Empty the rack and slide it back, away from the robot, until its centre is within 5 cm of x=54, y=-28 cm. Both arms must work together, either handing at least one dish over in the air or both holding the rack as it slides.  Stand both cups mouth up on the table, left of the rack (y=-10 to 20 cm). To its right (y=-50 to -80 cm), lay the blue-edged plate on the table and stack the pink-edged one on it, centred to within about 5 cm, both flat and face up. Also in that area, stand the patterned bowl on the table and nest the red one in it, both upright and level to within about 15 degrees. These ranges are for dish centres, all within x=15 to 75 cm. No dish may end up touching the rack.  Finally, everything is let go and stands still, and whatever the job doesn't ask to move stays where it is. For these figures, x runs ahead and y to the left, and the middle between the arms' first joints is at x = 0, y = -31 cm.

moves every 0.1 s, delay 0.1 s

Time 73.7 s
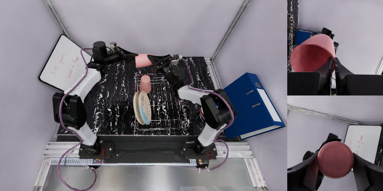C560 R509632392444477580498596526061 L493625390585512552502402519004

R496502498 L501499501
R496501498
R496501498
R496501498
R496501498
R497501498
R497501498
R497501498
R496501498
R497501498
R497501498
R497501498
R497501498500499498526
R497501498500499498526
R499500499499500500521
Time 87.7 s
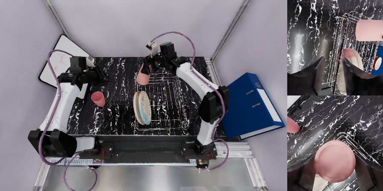C560 R503650389425548546562526574068 L452649364537566565576439520036

R504455495493502531500 L528468508509498470500
R505457494493501530500 L528467508509499470500
R505456494493501530500 L528466508509500470500
R504456495494500530500 L528463508509501470500
R505457495494500529500 L528461507510501470500
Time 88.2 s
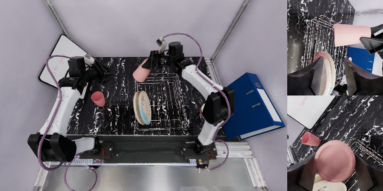C560 R504643390417530547555555563068 L461639369552545573552416515039

R505461494494500528500 L528461505510502471500
R505463494494499526500 L527462503509503473500
R505465493496499522500 L522466502508502477500
R505467493498499520500 L517470501508502480500
R506470493499499518500 L514477500506502484500
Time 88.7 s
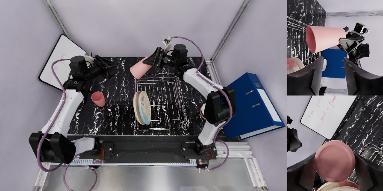C560 R505638391413513547540576552068 L469627372561521576525403507039

R506474493499499516500 L512483499505502486500
R507475494499499513500 L511486498504502489500
R507477494500499512500 L510491498503502490500
R507480495498499514500 L509494498502502491500
R507484495496500517500 L508496499502501492500
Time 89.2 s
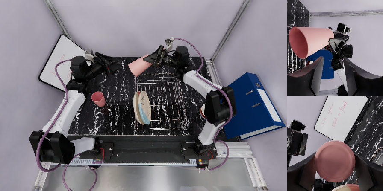C560 R505634390412503547527584546068 L472619373563507577511401501039

R507485496496500516500 L506499500501501493500
R508486497494500519500 L505503500500501495500
R508486499493501521500 L503506500500500497500
R508490500492501522500 L502509500
R508493503490501522500 L502511500
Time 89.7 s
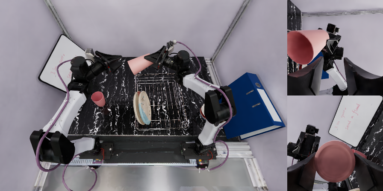C560 R505631388412490547510592538068 L473616373564501577505400497039

R508494504492502518500 L502511500
R507493504494502515500 L502509500
R507492502498502510500 L502505500
R506494502500502506500
R506498502500503504500
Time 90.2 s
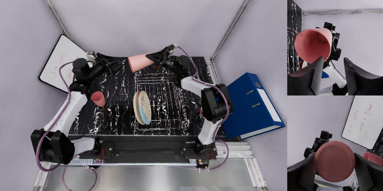C560 R505629389415480548494595529068 L474619373565501576504400499039

R505501503500503502500
R505503503500503501500 L499501501
R504502503
R503501502
R503501502
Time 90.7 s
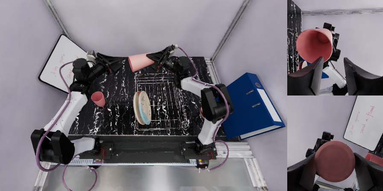C560 R506629389416478549492595529068 L474618373565501576504400498039

R502501502
R502501501
R502500501
hold
hold
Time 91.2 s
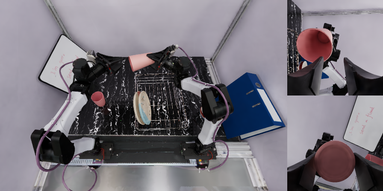C560 R507629389416478550492595529068 L474618373565501576504400498039

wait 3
L505502503499501500500
L511503505499503501500
L520504509499504501500
L526500511500504501500
L520492509502503501500
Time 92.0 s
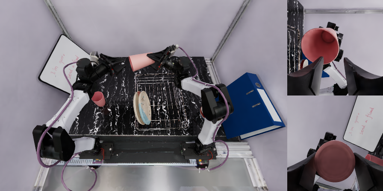C560 R507629389416478550492595529068 L478623375567505574505400503039

L517483508505501501500
L514479508507500500500
L515481509506500500500
L512484507506500500500
L509483508506499500500
